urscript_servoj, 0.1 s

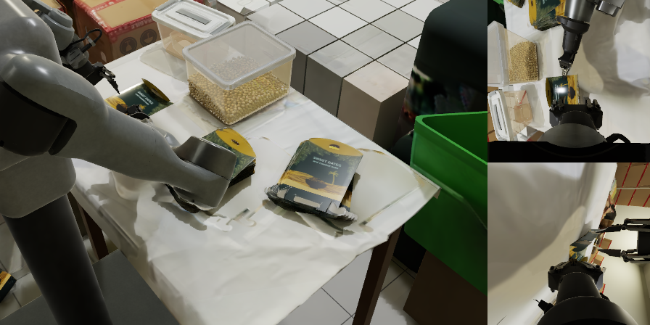R joints -19 78 -74 79 -58 -24 -14, 399 276 8, 49 71 -50, -8 61 79, 0. L joints 6 -8 70 -120 4 37 24, 338 339 60, 38 -1 -92, -92 4 -38, 58. Camera -142 -837 1033, 45 54 -71, 77 -64 0
servoj([-0.3312, 1.3682, -1.2837, 1.3765, -1.0162, -0.4241, -0.2465]) # right
rq_move(255) # right
servoj([0.1080, -0.1314, 1.2190, -2.0920, 0.0765, 0.6539, 0.4116]) # left
rq_move(89) # left

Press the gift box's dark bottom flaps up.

servoj([-0.3407, 1.3626, -1.2950, 1.3649, -1.0097, -0.4133, -0.2561]) # right
servoj([0.1167, -0.1436, 1.2242, -2.0748, 0.0725, 0.6501, 0.4002]) # left
rq_move(92) # left
